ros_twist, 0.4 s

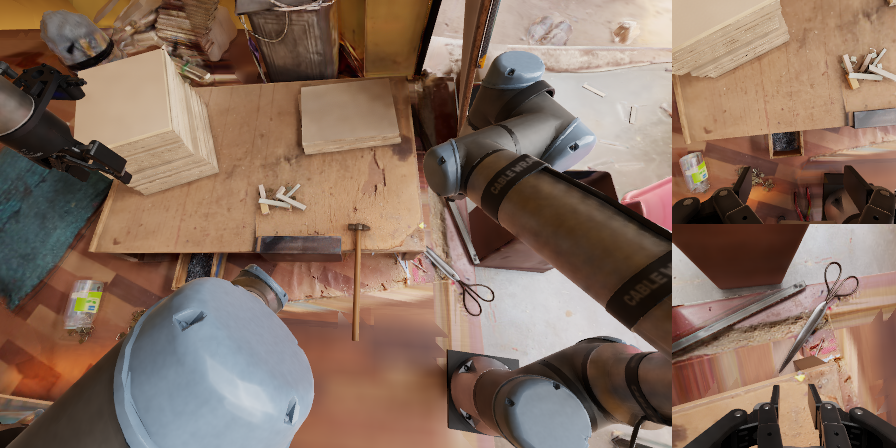R 440 -202 139, -15 0 -99, -98 10 15, 31. L 297 502 331, -1 0 -100, 2 -100 0, 88. Camera 81 -4 767, 36 11 -93, 13 -99 -7

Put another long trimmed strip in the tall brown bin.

right_twist: {linear: {x: -0.010, y: 0.282, z: -0.050}, angular: {x: -0.01, y: -0.09, z: -0.17}}
right_gripper: {position: 0.031}
left_twist: {linear: {x: 0.000, y: 0.000, z: 0.000}, angular: {x: 0.00, y: 0.00, z: 0.00}}
left_gripper: {position: 0.088}
